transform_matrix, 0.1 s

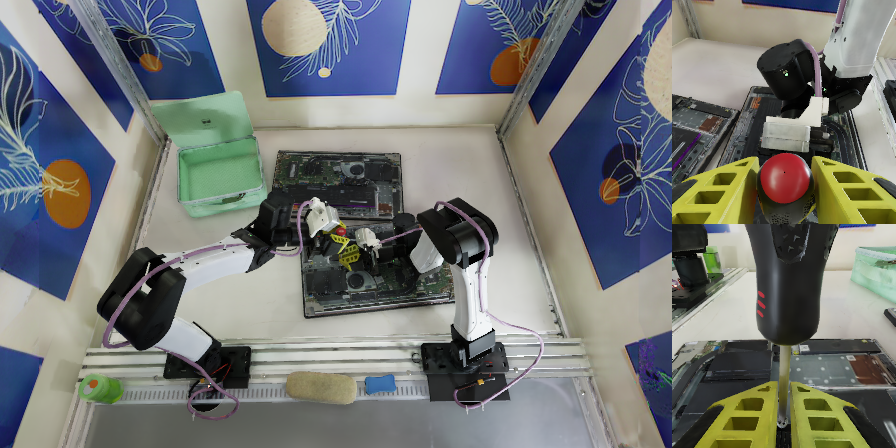R 251 -22 53, -7 99 -15, 100 7 -3, 5. L 259 -23 174, 17 -92 -36, -98 -20 5, 31. Camera -164 -9 951, 50 0 -86, -2 -100 -1
right matrix: 0.022 0.997 -0.075 0.251 0.150 0.071 0.986 -0.022 0.988 -0.032 -0.148 0.053; gripper: 0.005
left matrix: 0.114 -0.980 0.166 0.259 -0.340 -0.195 -0.920 -0.023 0.933 0.048 -0.356 0.174; gripper: 0.031

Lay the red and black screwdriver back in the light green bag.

right matrix: 0.028 0.997 -0.077 0.250 0.152 0.072 0.986 -0.026 0.988 -0.039 -0.150 0.057; gripper: 0.035
left matrix: 0.111 -0.980 0.162 0.259 -0.334 -0.191 -0.923 -0.023 0.936 0.048 -0.349 0.182; gripper: 0.000
